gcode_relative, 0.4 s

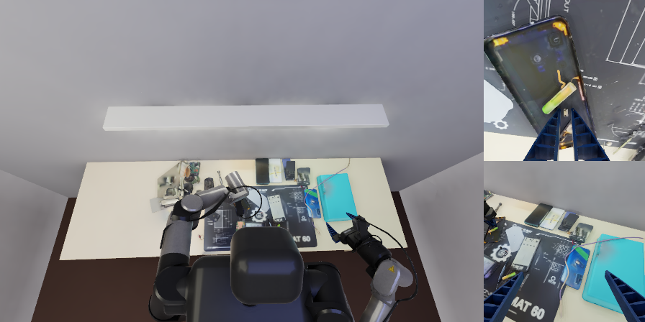R 241 -409 269, 75 32 -58, 39 -92 0, 101. L 421 39 17, 8 2 -100, -24 97 0, 12. Camera 61 28 1272, 42 -2 -91, -1 -100 2

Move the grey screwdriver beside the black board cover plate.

T2 G91 G1 X-0.2 Y-0.5 Z4.6 A0.0 B0.0 C0.0 S9.6
